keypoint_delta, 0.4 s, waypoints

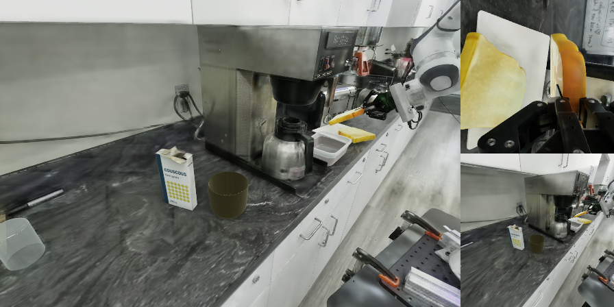R 538 303 905, -62 55 55, -41 -83 37, 12. Camera 438, -1 48 88, 100 1 0

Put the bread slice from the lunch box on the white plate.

R494543503506475531520494522
